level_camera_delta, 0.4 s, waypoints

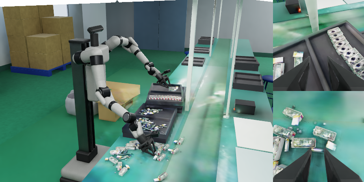R 102 857 1287, 63 75 -20, -29 -1 -96, 31. L 268 695 2021, 65 61 -45, -57 1 -82, 41. Camera 875, 0 34 94, 100 0 0

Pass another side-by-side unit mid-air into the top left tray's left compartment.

R501476500501500501491 L484483427496526494501
